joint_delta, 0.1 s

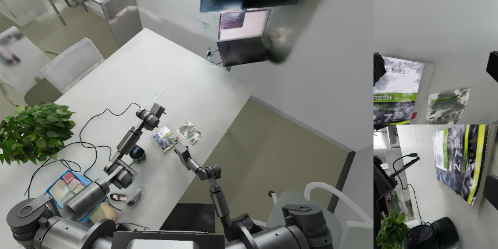R joints 107 -108 -91 -79 3 40 61, 495 40 100, 70 57 -44, -34 -27 -90, 96. L joints 32 101 -72 -46 -3 85 -93, 680 138 85, 34 -23 -91, 76 -50 41, 96. Camera 38 -46 1321, 44 1 -90, 3 -100 1

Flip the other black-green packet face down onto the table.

R502505495499500502506500
